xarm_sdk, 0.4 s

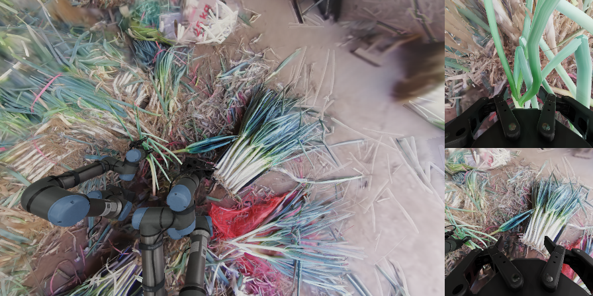R 378 -318 621, 51 2 -86, 2 -100 -1, 88. L 372 171 187, 17 23 -96, 67 -74 -6, 70. Camera 309 -455 1489, 20 7 -98, 29 -96 -1
right.set_servo_cartesian([378.4, -317.8, 621.0, -179.1, -30.8, 0.5])
right.set_gripper_position(850)
left.set_servo_cartesian([372.0, 171.2, 187.0, -176.5, -16.5, 41.3])
left.set_gripper_position(678)

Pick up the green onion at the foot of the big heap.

left.set_servo_cartesian([371.9, 172.3, 183.9, -176.4, -16.4, 41.3])
left.set_gripper_position(662)
